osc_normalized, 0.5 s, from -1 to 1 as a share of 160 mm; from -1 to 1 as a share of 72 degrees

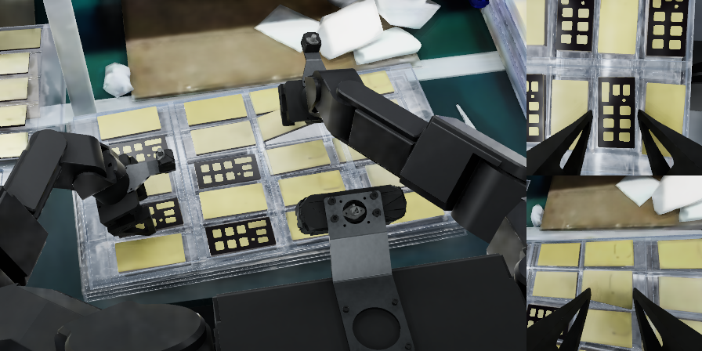R 647 -71 64, 55 17 -82, 9 -98 -15, 61. L 499 206 31, 8 -42 -90, -99 -11 -4, 65. Camera -355 150 1170, 62 -10 -78, -16 -99 0

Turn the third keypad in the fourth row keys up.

[-0.087, -0.004, -0.010, 0.000, -0.002, -0.107, -0.21, -0.005, -0.004, 0.000, -0.004, 0.001, -0.001, -0.29]
